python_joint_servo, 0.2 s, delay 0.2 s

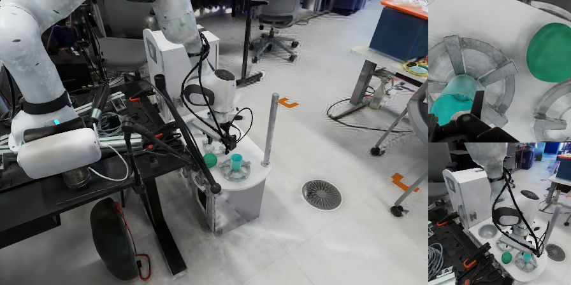R joints -4 58 -7 -110 29 164 -59, 531 -121 109, -3 5 -100, -40 91 6, 87. Camera 140 -883 886, 33 68 -66, 90 -44 0
arm.servo_j([-0.064, 1.007, -0.122, -1.916, 0.501, 2.854, -1.030])
arm.gripper.move(0.087)

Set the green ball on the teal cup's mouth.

arm.servo_j([0.134, 1.020, -0.249, -1.938, 0.575, 2.791, -0.660])
